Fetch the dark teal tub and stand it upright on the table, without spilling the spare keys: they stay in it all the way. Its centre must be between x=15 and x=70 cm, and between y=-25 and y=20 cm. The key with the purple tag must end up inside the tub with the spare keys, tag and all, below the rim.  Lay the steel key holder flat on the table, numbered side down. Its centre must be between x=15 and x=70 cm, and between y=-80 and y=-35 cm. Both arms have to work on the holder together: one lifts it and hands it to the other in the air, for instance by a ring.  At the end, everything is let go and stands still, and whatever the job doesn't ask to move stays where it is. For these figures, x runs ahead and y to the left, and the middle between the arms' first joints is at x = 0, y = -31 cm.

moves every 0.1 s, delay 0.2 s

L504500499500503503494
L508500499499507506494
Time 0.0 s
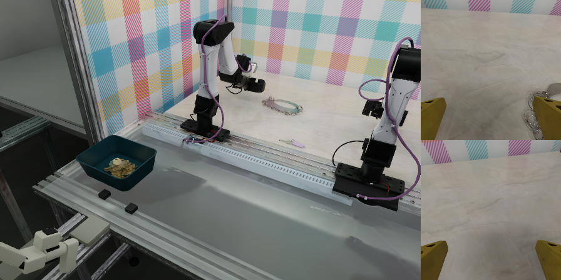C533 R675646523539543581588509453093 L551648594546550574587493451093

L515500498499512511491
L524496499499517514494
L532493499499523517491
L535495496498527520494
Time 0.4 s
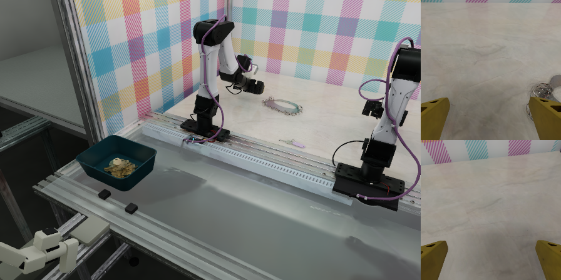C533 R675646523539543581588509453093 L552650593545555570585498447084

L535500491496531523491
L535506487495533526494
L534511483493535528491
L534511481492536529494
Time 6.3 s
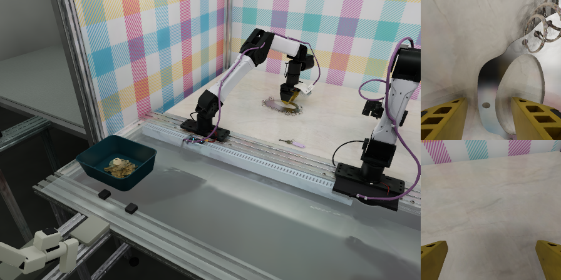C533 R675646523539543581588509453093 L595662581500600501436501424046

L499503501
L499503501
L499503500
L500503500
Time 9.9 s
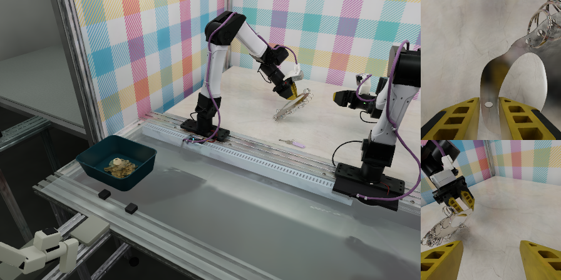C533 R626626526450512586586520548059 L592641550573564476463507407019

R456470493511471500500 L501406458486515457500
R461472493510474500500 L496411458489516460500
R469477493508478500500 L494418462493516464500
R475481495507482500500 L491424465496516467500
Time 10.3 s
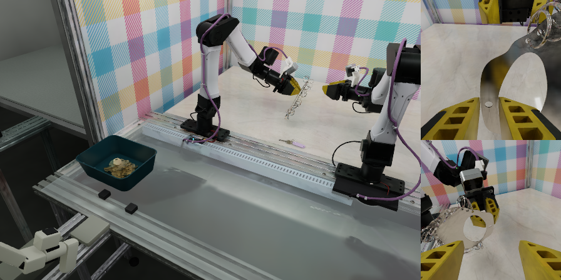C533 R612617526426502567567512574058 L592630540588532466464499407019

R485487496504488500500 L493433473501513473500
R491490498503493500500 L495444480504510479500
R496492500502496500500 L496456485505508485500
R497493501501497501500 L496465487505507488500
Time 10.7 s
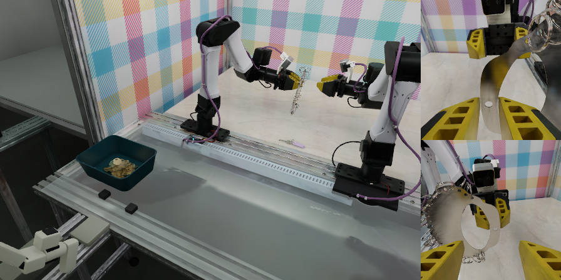C533 R605613524416499555555507584058 L592619534590510457457498410019

R497493501501497501500 L496469488505506490500
R497493502 L496471489505505490500
R498495502 L496474491505504492500
R499497501 L497478494504503493500
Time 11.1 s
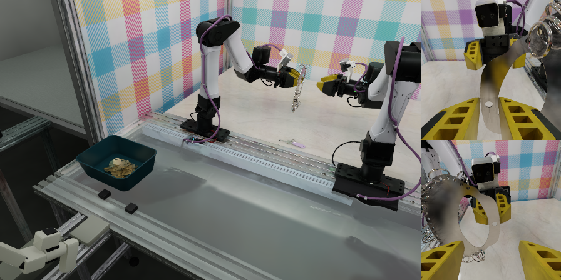C533 R605612524415498553553507585058 L592615533589505455454501411019

L498486497503502496500
L501494500
L502498501
L502498502
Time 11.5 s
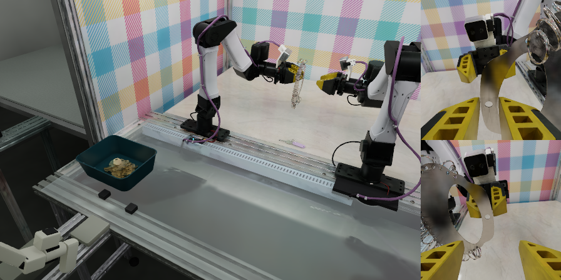C533 R604611524414497552551506586058 L590610530587501451451507413019

L502498502
L502498503
L502499502
L501500502
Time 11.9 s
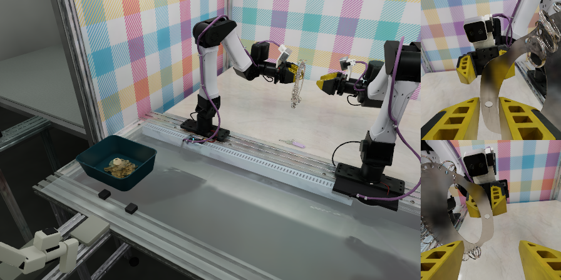C533 R604611524414497552551507586058 L590610530587501451451508413019

L501502501
L501502501
hold
hold
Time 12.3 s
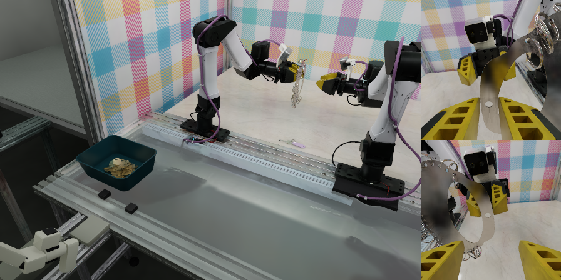C533 R604611524414497552551507586058 L591609531587501451451507413019

hold
hold
hold
hold
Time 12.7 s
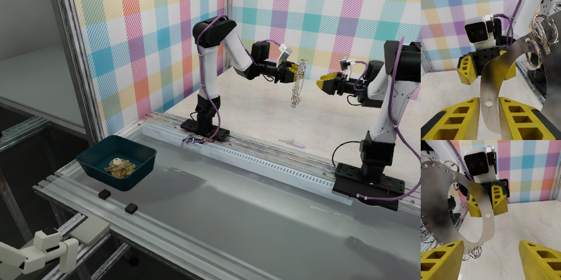C533 R604611524414497552551507586058 L591609531587502451451507413019

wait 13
R496502502
R491503504501501500500
R483505508
R480506511502503501500
R485504512502505501500
R488501513503506501500
R491498512503506501500
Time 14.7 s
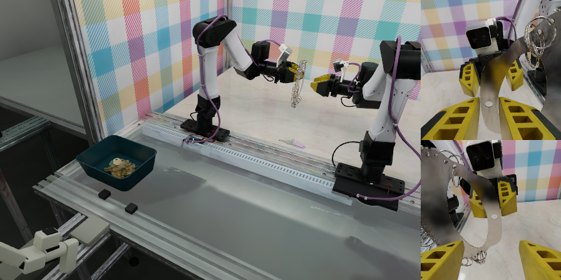C533 R598614525413498549548508587058 L591609531587502451451507413019

R491498511503505501500
R493497510503505501500
R494496510502505501500
R495496509502504501500
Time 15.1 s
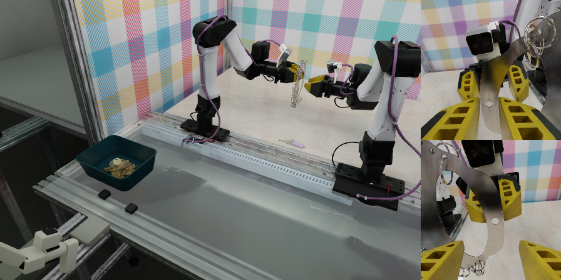C533 R594615527413497550550508586058 L591609531587502451451507413019

R494496509502504501500
R496497507501503500500
R497497506501503500500
R498497506501503500500
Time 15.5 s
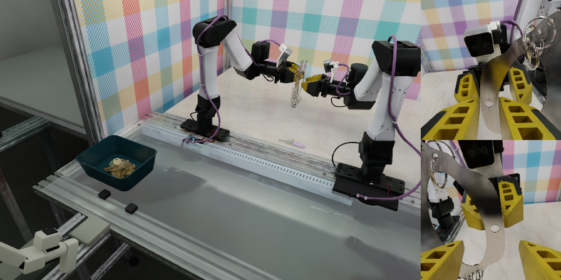C533 R591615528414496551550507586058 L591609531587502451451507413019

R499499505500503500500
R500500504500503500500
R501500504500503500500
R501500504500503500500
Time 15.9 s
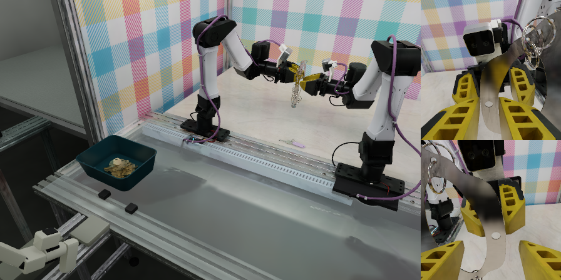C533 R590614529414496551551506586058 L591609531587502451451507413019

R501500504500503500491
R501500503500502500491
R501500502500502500482
R500500501500501500482
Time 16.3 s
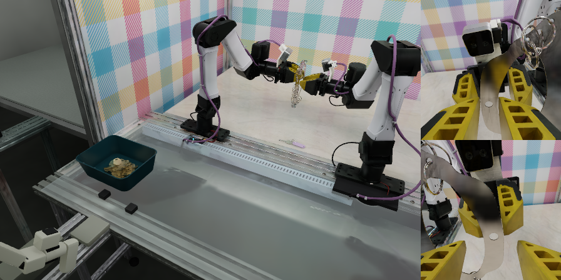C533 R591614530415496552552506585052 L591609531587502451451507413019

R500501500500500500482
R500501500500500500482
R500501499500500500482
R500500499500500500485
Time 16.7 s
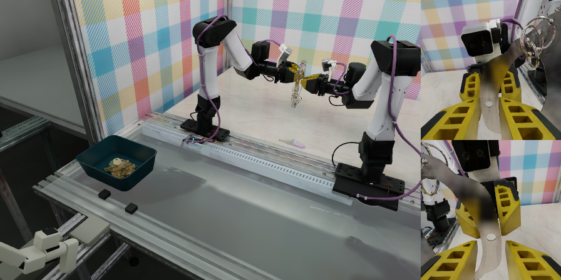C533 R591614530416496553553506584025 L591609531587502451451507413019

R499501499500499500486
R499500499500499500491
R499500499500499500491
R499501499500499500491
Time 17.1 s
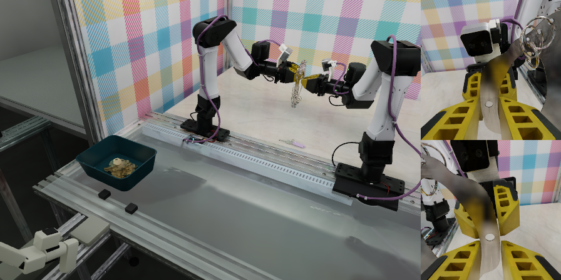C533 R591614530416496554554506584019 L591609531587502451451507413019

R499500499
R499500499
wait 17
L500500500500500500519
L500500500500500500519
L500500500500500500513
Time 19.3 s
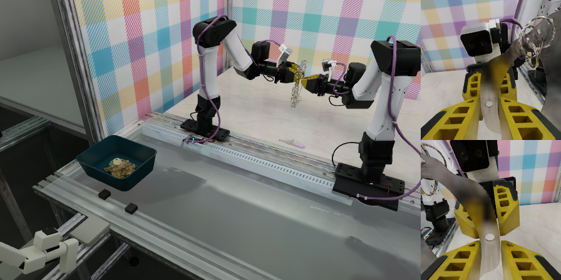C533 R591614530416496554553506584019 L591609531587502451451508413022

R502497500
R502497500
R502497500
R507498497 L493500504
R513498493 L486500508
R517503493499503496490 L478502514499496501500
R522508494497506493490 L471503518499494502500
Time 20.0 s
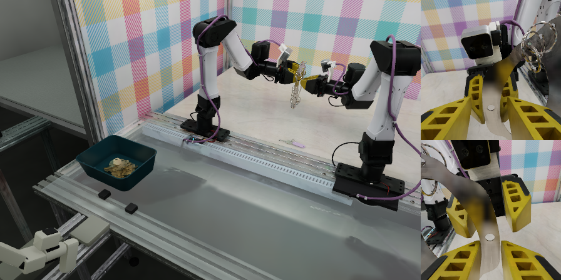C533 R590615530415496553552507585019 L591609531587501451451508413037

R523517495494509487490 L465505518498491505500
R524527496491511483490 L462508518497488507500
R528539499487514478490 L460515520495484510500
R532545503485516475490 L459522522494481512500
